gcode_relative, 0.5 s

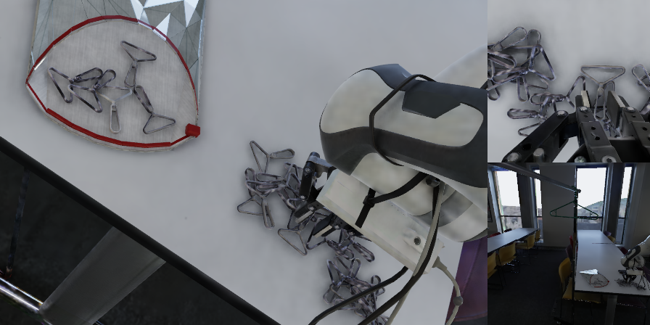R 554 -329 24, -2 1 -100, 65 76 -1, 25. Camera 302 210 696, 38 -52 -76, -22 -85 47

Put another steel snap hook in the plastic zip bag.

G91 G1 X0.4 Y0.2 Z-0.6 A0.0 B0.0 C0.0 S24.3
